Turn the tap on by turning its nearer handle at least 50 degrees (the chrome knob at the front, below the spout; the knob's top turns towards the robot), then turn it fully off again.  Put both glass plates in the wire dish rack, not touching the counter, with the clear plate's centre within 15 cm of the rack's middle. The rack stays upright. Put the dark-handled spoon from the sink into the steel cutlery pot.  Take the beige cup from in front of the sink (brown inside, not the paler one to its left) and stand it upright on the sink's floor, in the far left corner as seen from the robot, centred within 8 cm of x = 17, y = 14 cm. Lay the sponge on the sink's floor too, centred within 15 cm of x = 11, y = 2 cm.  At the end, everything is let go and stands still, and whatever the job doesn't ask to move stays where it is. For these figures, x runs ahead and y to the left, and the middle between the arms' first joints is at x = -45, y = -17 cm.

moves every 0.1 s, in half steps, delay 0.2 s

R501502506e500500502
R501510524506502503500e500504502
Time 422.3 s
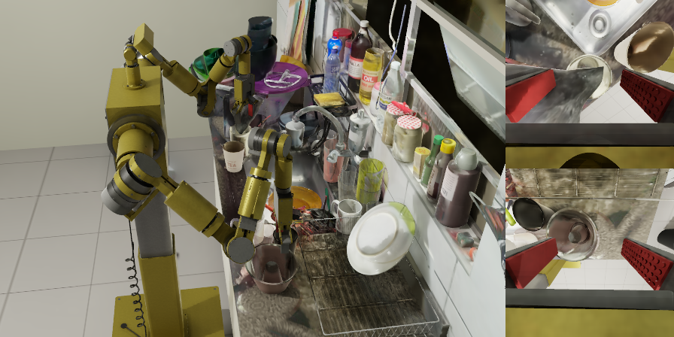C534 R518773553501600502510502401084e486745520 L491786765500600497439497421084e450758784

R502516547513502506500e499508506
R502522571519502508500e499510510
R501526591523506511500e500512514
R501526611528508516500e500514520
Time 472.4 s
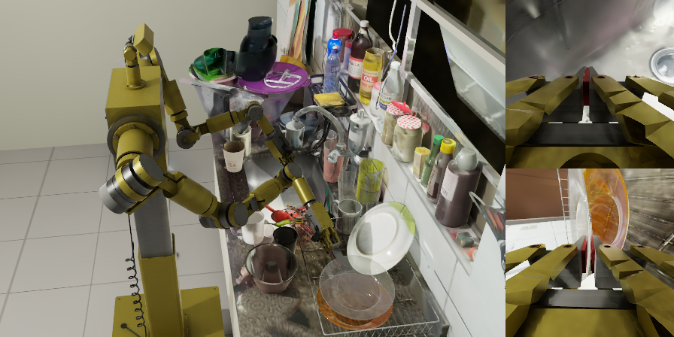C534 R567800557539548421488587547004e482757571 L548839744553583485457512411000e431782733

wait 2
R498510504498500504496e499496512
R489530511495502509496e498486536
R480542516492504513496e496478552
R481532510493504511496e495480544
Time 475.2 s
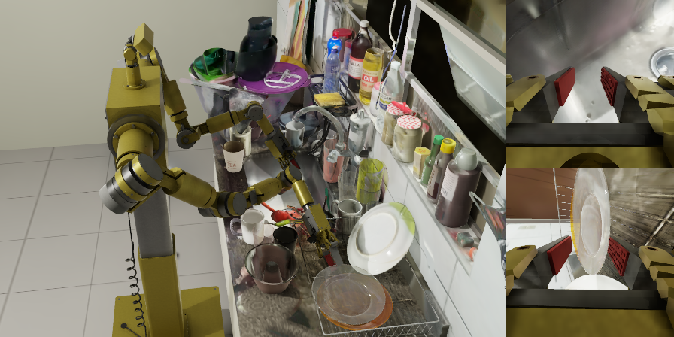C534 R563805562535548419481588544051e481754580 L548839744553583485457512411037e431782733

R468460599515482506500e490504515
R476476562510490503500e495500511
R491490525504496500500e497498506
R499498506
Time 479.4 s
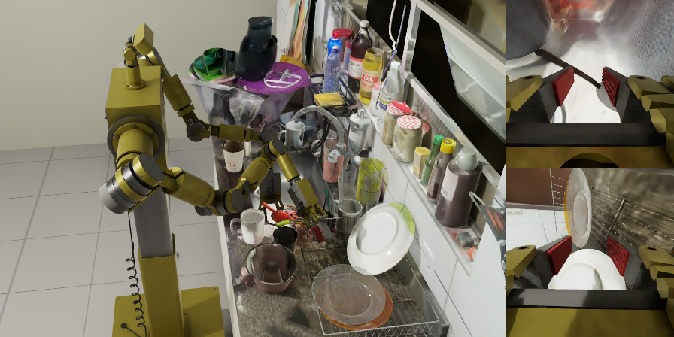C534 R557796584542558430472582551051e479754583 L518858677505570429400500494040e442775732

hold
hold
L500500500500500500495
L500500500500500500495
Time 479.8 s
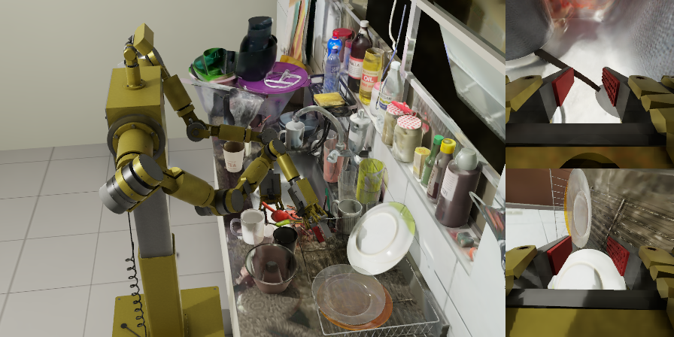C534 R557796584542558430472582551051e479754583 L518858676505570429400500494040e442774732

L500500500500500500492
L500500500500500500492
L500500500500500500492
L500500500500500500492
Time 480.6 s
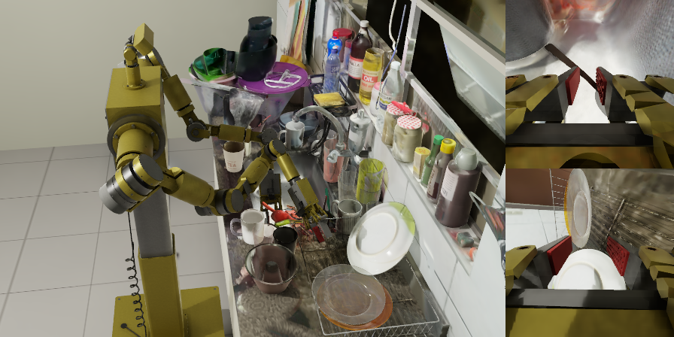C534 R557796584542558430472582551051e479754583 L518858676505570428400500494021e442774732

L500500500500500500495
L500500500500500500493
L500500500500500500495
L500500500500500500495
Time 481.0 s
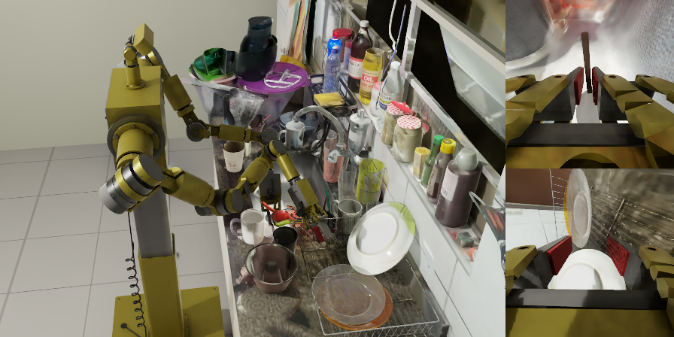C534 R557796584542558430472582551051e479754583 L518858676505570428400500494011e442774732

L500500500500500500495
L500500500500500500495
L500500500500500500495
L500500500500500500506
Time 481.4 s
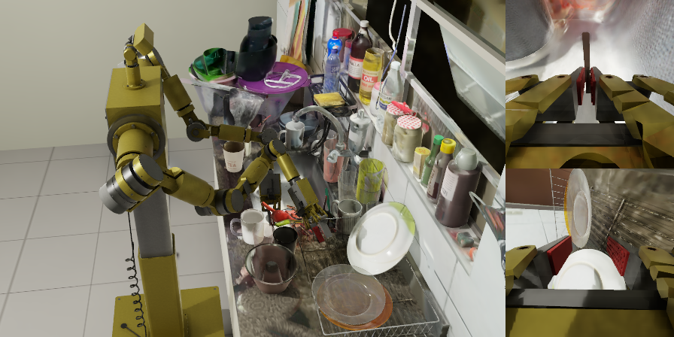C534 R557796584542558430472582551051e479754583 L518858676505570428400500494007e442774732

hold
hold
hold
L521466511500502498500e511494511
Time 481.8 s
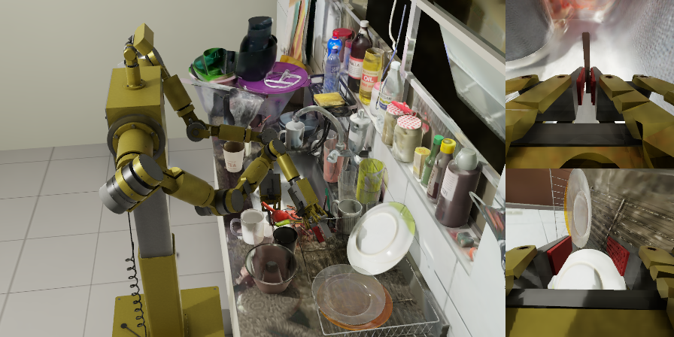C534 R557796584542558430472582551051e479754583 L518858676505570428400500494007e442774732

L562382536499506490500e534480536
L582296554500512484500e551466561
L560260556506520481500e560452574
L519294543510524481500e553452565
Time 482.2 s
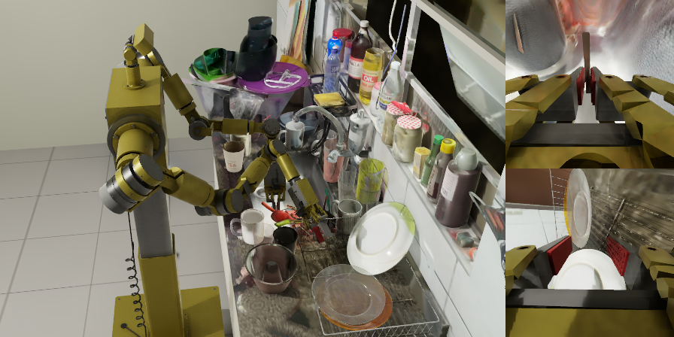C534 R557796584542558430472582551051e479754583 L525841681504569428400503497007e446772737

L497366528510518487500e535464545
L496448514505508495500e514484518
L502492504
hold
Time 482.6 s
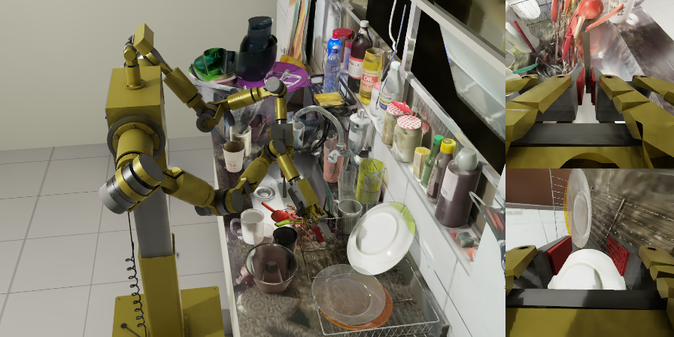C534 R557796584542558430472582551051e479754583 L529805688502572431402514511007e455764748

hold
hold
L519514506500484498500e484520500
L555540529501454494500e447558504
L569552549497436490500e416582508
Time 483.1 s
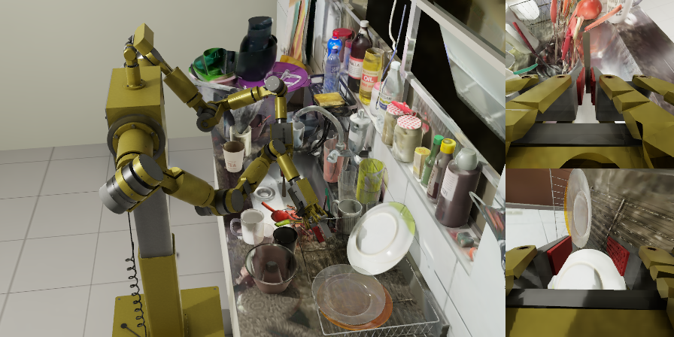C534 R557796584542558430472582551051e479754583 L530805689504573431401514509007e454765749

L547536546495448489500e425568507
L511516522498480496500e464530502
L498508504
hold
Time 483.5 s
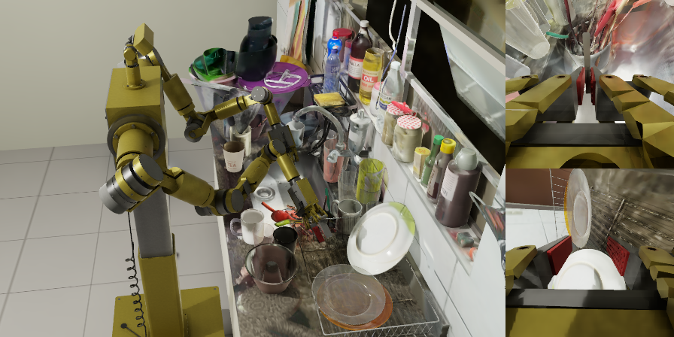C534 R557796584542558430472582551051e479754583 L541813697533570437406520473007e442777750

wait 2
L510504483e506496499
L533520442504496502500e521486490
L552538400509492505500e536474482
L559550378514490502500e545464475
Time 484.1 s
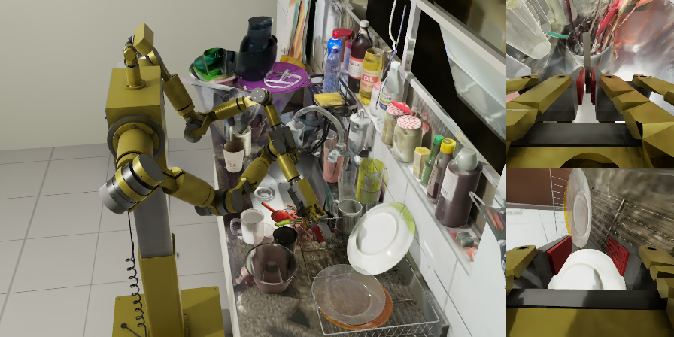C534 R557796584542558430472582551051e479754583 L544814694534571438406520472007e443776749

L552552387515492494500e542464473
L539542410513496492500e535468476
L523528446511498493500e524476483
L508508483e509490493
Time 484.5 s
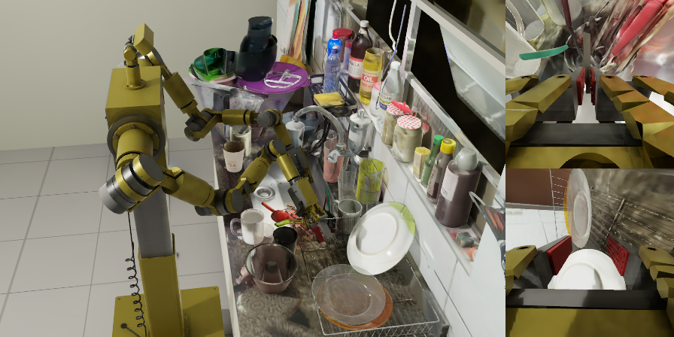C534 R557796584542558430472582551051e479754583 L556824671539575447409524467007e451770745

hold
hold
hold
hold
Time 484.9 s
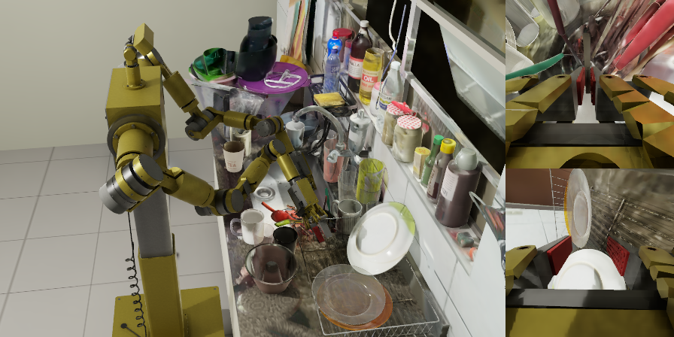C534 R557796584542558430472582551051e479754583 L558826666541576449409527467007e453767742

L504506498502500502500e500496480
L506518497509498505500e499490441
L499520490509498505500e496490435
L495508487e496496469
L497500492
hold
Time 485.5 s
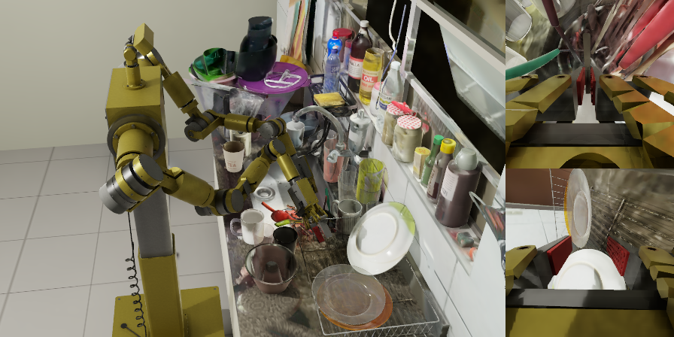C534 R557796584542558430472582551051e479754583 L559829665539580454409526468007e453766734

hold
hold
L500500500500500500515
L500500500500500500515
L500500500500500500512
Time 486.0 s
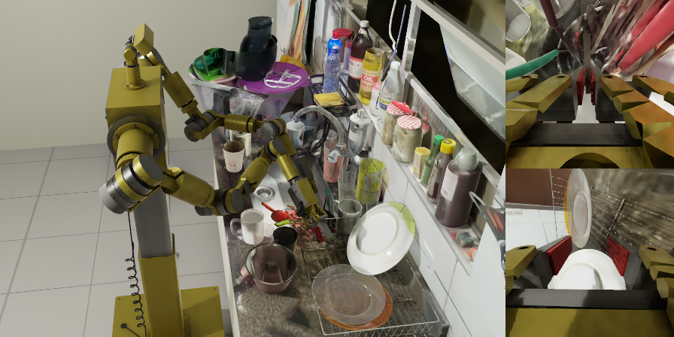C534 R557796584542558430472582551051e479754583 L559829665539580454409526468009e453765733

hold
hold
hold
hold
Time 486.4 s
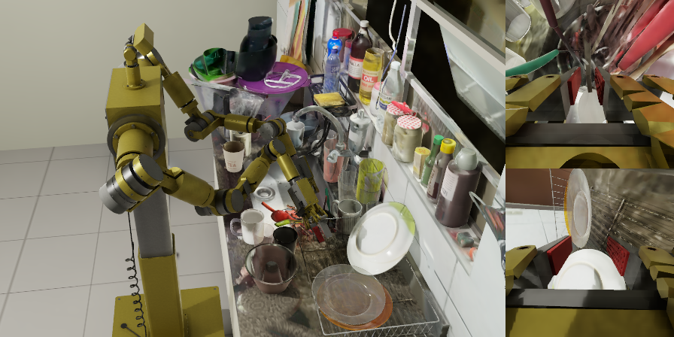C534 R557796584542558430472582551051e479754583 L559829665539580454409526468020e453766733

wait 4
L501492506500498500500e499502506
L507468523498490500500e499506522
L507440539498484498500e497512538
L499428544498482498500e494514548
L487428541496482498500e494514552
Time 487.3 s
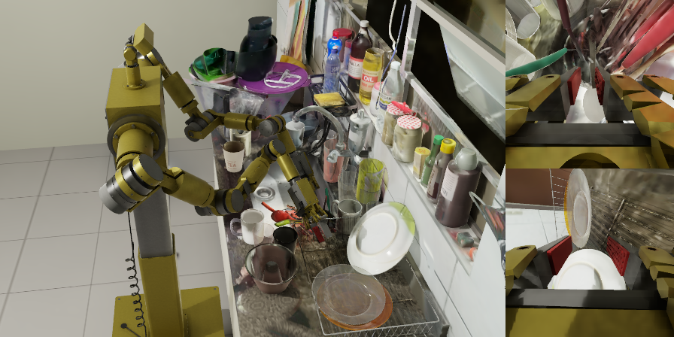C534 R557796584542558430472582551051e479754583 L559824668541579455411526463020e453766736

L480442532496486498500e492512545
L486462516498492498500e495506528
L495488507e499502510
hold
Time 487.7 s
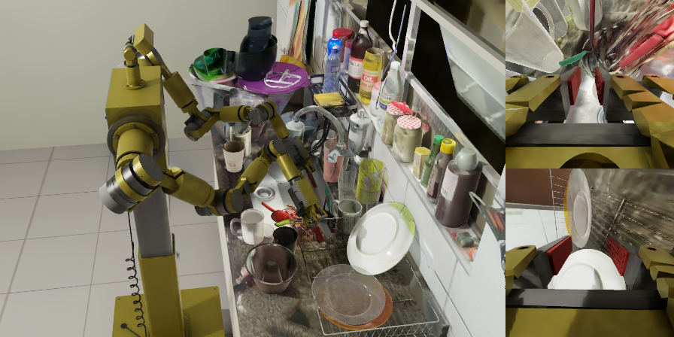C534 R557796584542558430472582551051e479754583 L557811676547578459416525452020e452769745

hold
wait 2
L496502502e500500500
L485508508503496504500e497504496
L470514516511490507500e494508487
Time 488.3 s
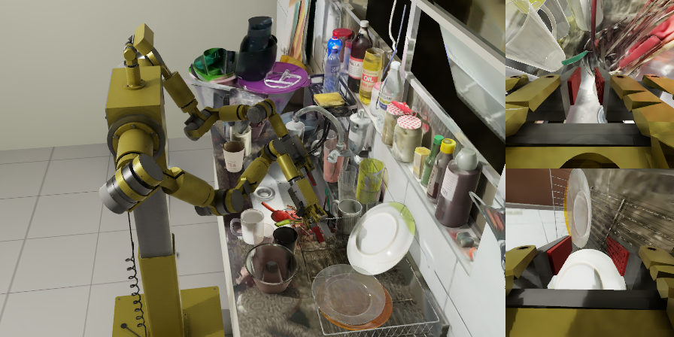C534 R557796584542558430472582551051e479754583 L556810676548578459417526451020e452769746

L457514525515484508500e488512482
L448510534517476510500e484516480
L442504545517468508500e481516478
L435492555517462506500e475520475
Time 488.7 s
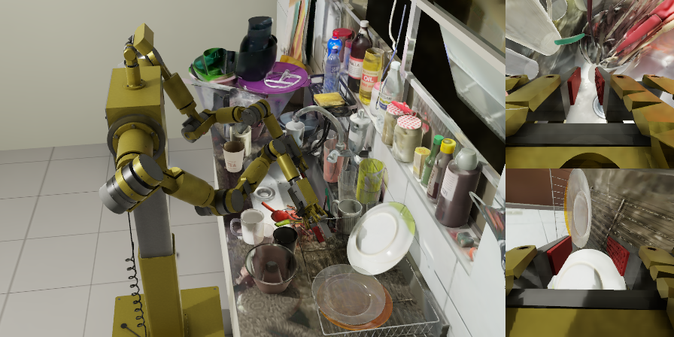C534 R557796584542558430472582551051e479754583 L549813682547584472421526445020e450771744

L428482564516456504500e473522471
L425470571512448499500e471522470
L417462573506442497500e470522468
L408456574503440494500e470520468
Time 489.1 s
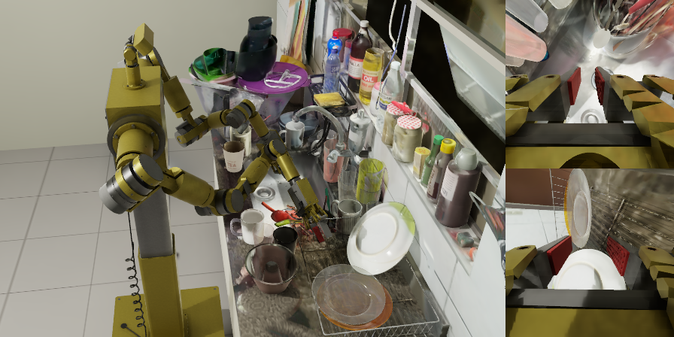C534 R557796584542558430472582551051e479754583 L534810696548588499442531425020e445775738

L400458575499438494500e469518470
L397460572495436491500e469516470
L394466564493438493500e471512472
L397472554491442493500e475510475
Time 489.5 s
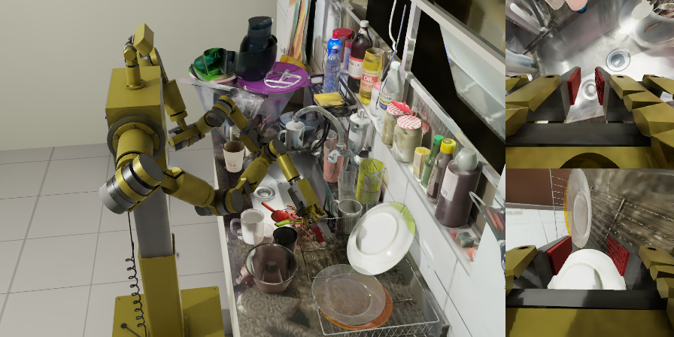C534 R557796584542558430472582551051e479754583 L514800713547585523485534407020e438779731

L404480543489448495500e477508477
L417488534490460497500e482506482
L437492523492470497500e485506488
L465496510496482500500e491502491
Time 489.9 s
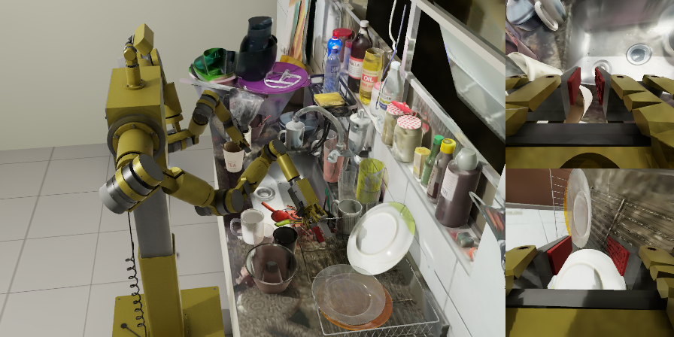C534 R557796584542558430472582551051e479754583 L492795725538585536527527408020e433781726

L488500503498494500500e497500496
hold
hold
hold
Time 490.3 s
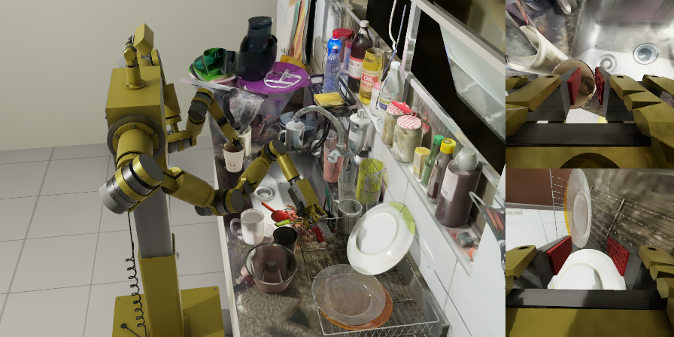C534 R557796584542558430472582551051e479754583 L485794727535586537537524410020e432782725

hold
L500500500500500500523
L500500500500500500523
L500500500500500500517
hold
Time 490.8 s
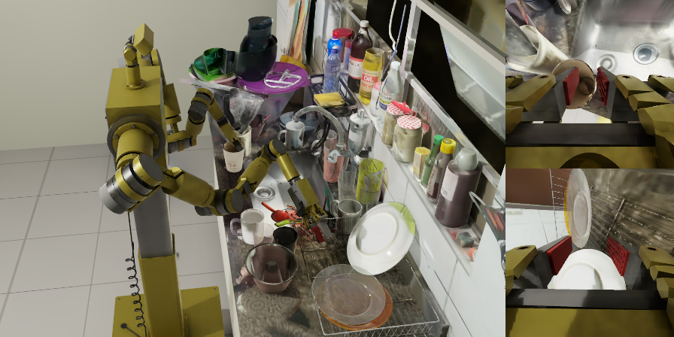C534 R557796584542558430472582551051e479754583 L485794727535586537537524410033e431782725

hold
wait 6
L502524500496494498500e481512506
L500570500489480495500e442534517
L494580501489478495500e433536518
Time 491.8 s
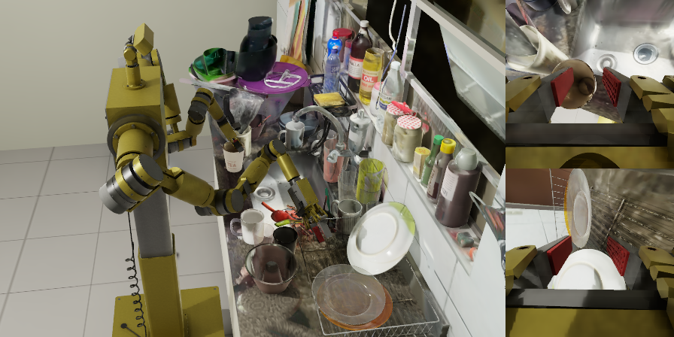C534 R557796584542558430472582551051e479754583 L485795727535586537538523411042e430783725

L492542503496492500500e465518510
L496510502
hold
hold
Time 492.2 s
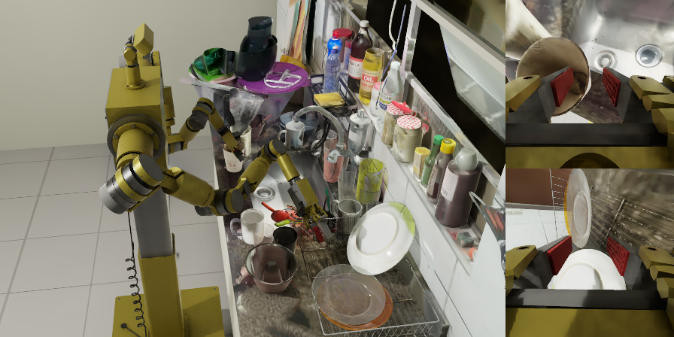C534 R557796584542558430472582551051e479754583 L485806727534587535548516414042e422788727

hold
L500500500500500500460
L500500500500500500460
L500500500500500500469
L500500500500500500489
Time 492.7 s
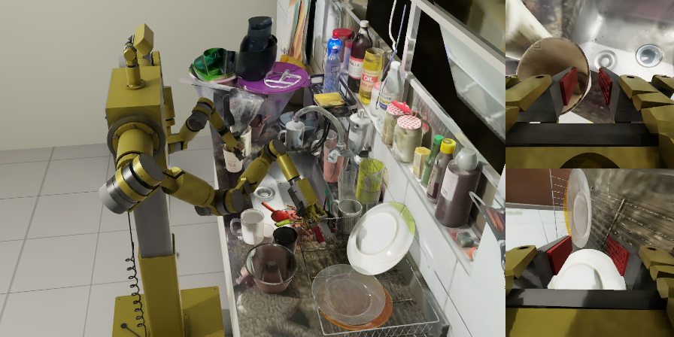C534 R557796584542558430472582551051e479754583 L485806727534587535548516414021e422788727

L500500500500500500493
L500500500500500500493
L500500500500500500493
hold
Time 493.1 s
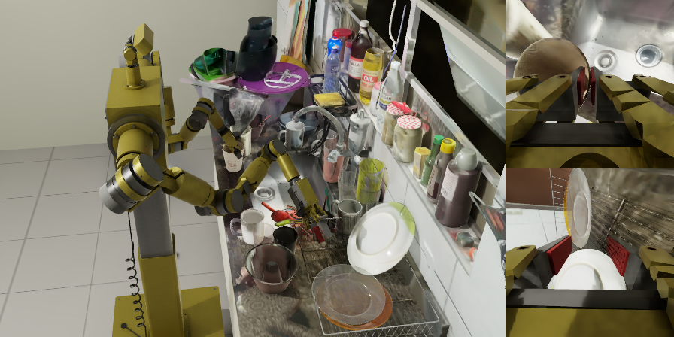C534 R557796584542558430472582551051e479754583 L485806727534587535548516414007e423787728

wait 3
L539484497503506492493e514496504
L620444488511520473493e545482509
L673406483519528462493e567470512
L639416487516522472493e559470509
L557460495507508489493e528486503
L510492499
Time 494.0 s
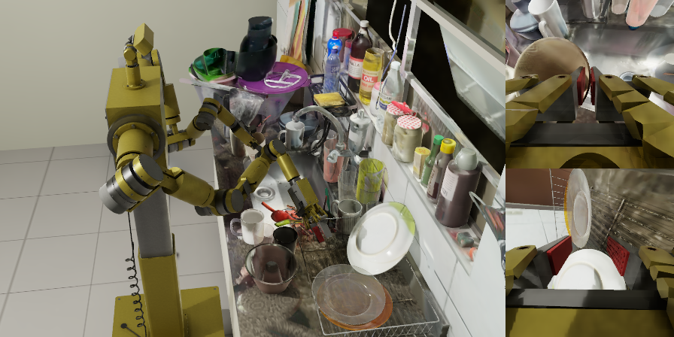C534 R557796584542558430472582551051e479754583 L510793724555576536537516409007e430784729

L500500500
hold
hold
L512506499500502500493e502500504
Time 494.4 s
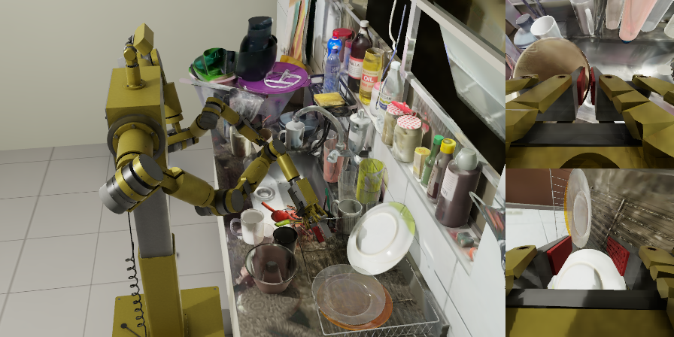C534 R557796584542558430472582551051e479754583 L514790724557573536536517408007e433782730

L538526499506508503493e504500515
L568554502509514507493e511500527
L587584511508518513493e516498538
L592610521506518517493e517496544
L585626532502516518493e517494546
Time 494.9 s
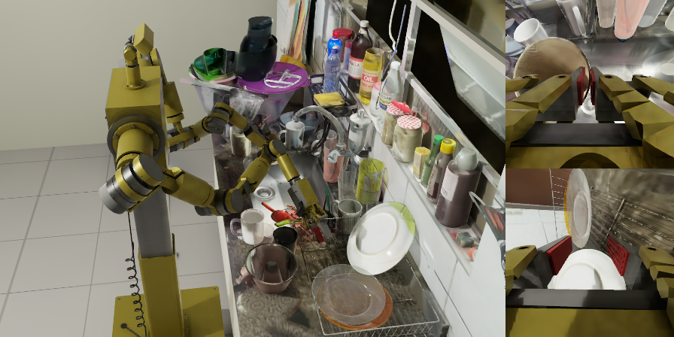C534 R557796584542558430472582551051e479754583 L525799723558574534527522406007e435782734

L572632539494512519493e517492544
L553618545488504517493e513492540
L533592540490502513493e510494531
L519552524493502505493e506496519
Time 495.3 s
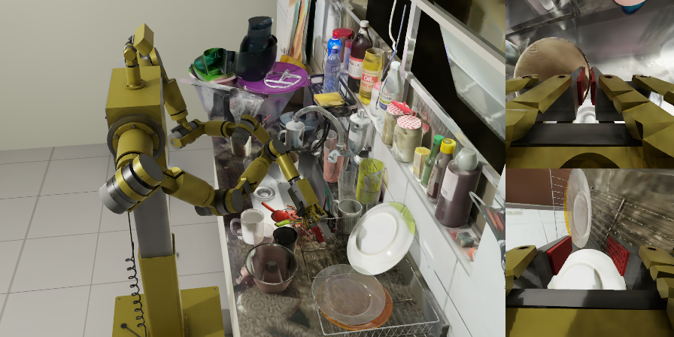C534 R557796584542558430472582551051e479754583 L542826729551582526514522403007e438781742

L507516509e501498506
L500504502
hold
hold
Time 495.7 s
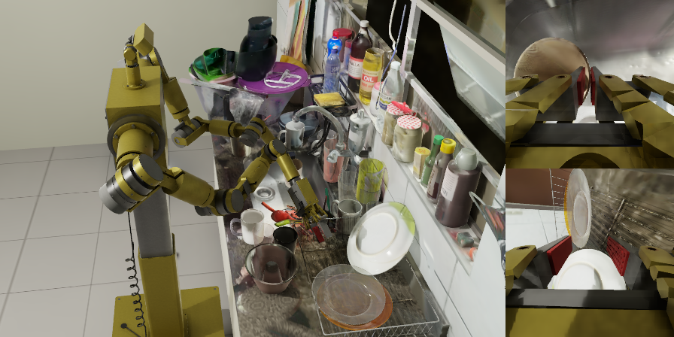C534 R557796584542558430472582551051e479754583 L546835734548585523512519403007e439780746

hold
L504512498498502502493e500500500
L511532493491508505493e496502500
L511534491490510503493e494504501
L504518497494504501493e496504503
L498506500
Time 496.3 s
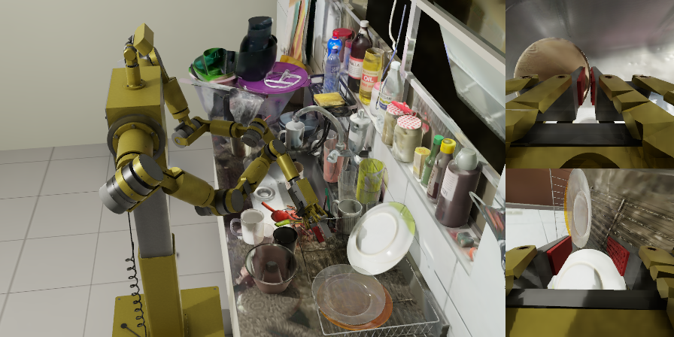C534 R557796584542558430472582551051e479754583 L548839732547587517508516402007e439780746

hold
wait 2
L500500500500498500540
L500500500500500500540
L500500500500500500540
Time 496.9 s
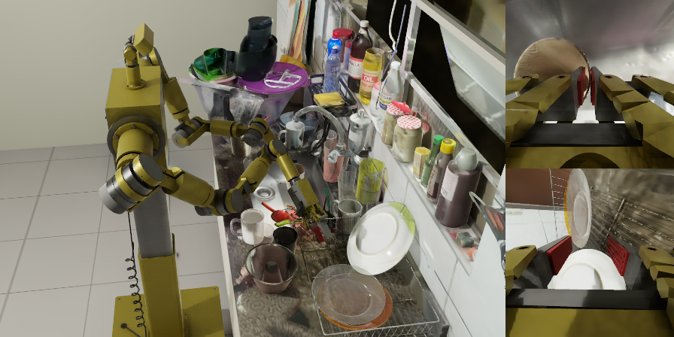C534 R557796584542558430472582551051e479754583 L548840732547587515506514401009e438780747

L500500500500500500540
L500500500500500500537
L500498502500500500527
L500500500500500500512
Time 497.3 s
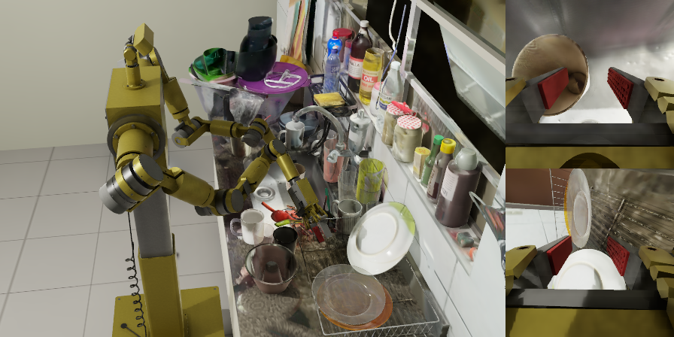C534 R557796584542558430472582551051e479754583 L548841732547587515507514401063e438781747

hold
hold
hold
hold
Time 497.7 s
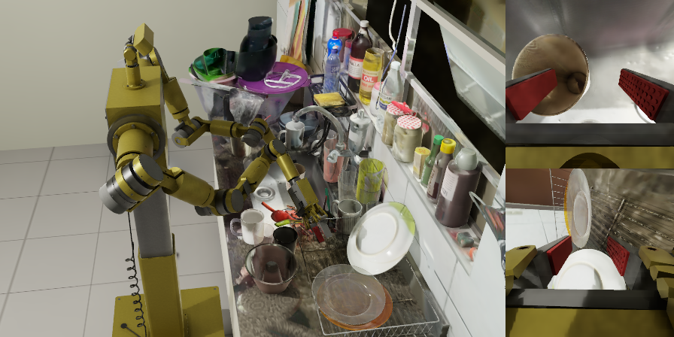C534 R557796584542558430472582551051e479754583 L548841732547587516507514401081e439780746

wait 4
L518458504501498494500e510492499
L556350519500494482500e539470493
L581228534500488470500e572442487
L567160542497484461500e589418483
L534292522495492475500e552448490
L507314523495492477500e545448491
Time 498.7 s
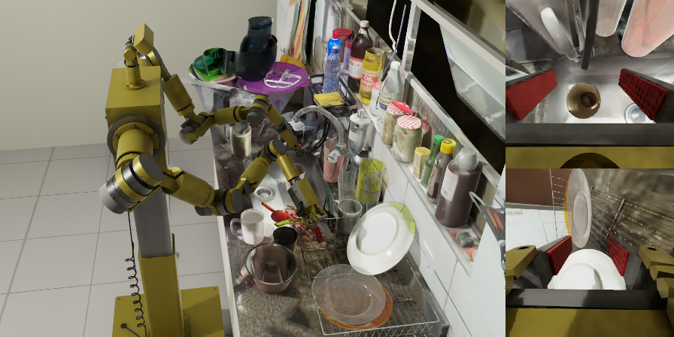C534 R557796584542558430472582551051e479754583 L558802738558579520516513402081e448773745

L482278534493488475500e552434486
L485330520493494477500e540446489
L491434507497498492500e515478496
L500488502
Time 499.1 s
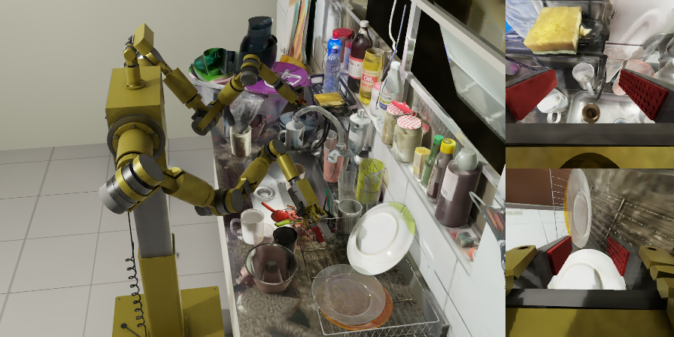C534 R557796584542558430472582551051e479754583 L558757744570568521524505403081e459760742

hold
hold
hold
L515500510e503496508
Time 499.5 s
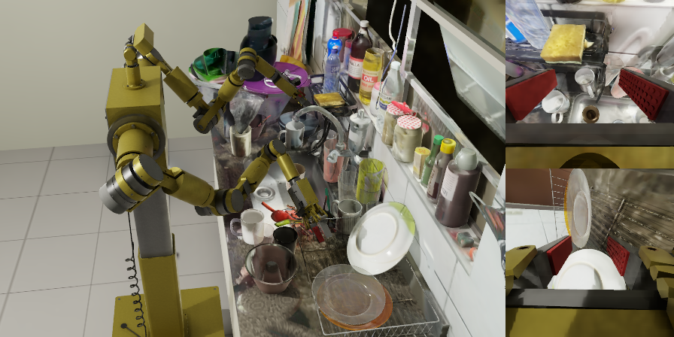C534 R557796584542558430472582551051e479754583 L558753745571567521525504403081e461758743

L552498537502506500500e510484531
L586498569502510498500e518470553
L600494593496506498500e520462565
L586492589492504497500e517460558
L555490565494502497500e511472540
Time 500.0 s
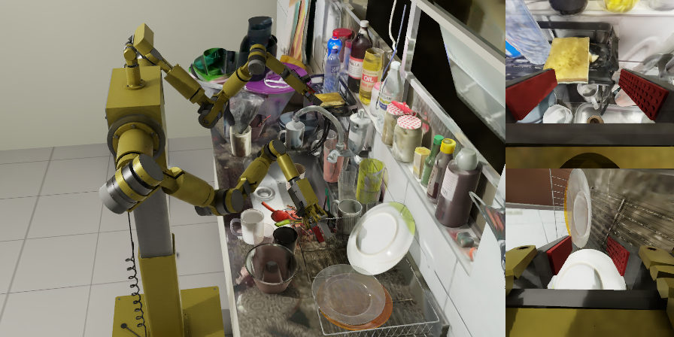C534 R557796584542558430472582551051e479754583 L571753754572567517520503402081e463754749

L519496528e504490517
L501498506
hold
hold
